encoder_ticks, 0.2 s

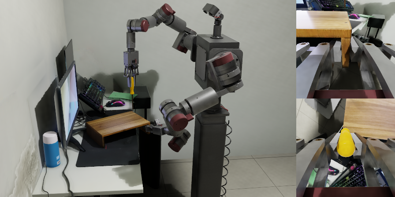R joints 29 105 -32 -34 -41 -90 113, 415 -108 261, 0 0 -100, 81 59 0, 19. L joints 24 65 56 -95 66 66 -148, 338 27 41, 45 -85 -26, -88 -47 1, 13. Camera 520 1773 856, -10 -93 -34, -99 11 0
2380,3240,1688,1657,1586,1022,3330,19,2316,2790,2689,962,2795,2799,363,13

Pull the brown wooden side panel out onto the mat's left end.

2375,3222,1720,1637,1552,1021,3288,0,2322,2791,2686,962,2790,2804,370,0
